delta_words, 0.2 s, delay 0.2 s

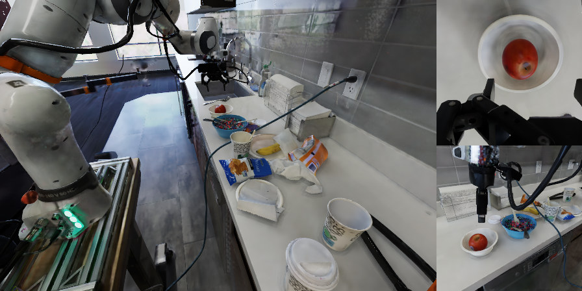R -19 326 1038, 9 98 15, -99 7 14, 88. Camera 496, -2 55 83, 100 3 0

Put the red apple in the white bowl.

done
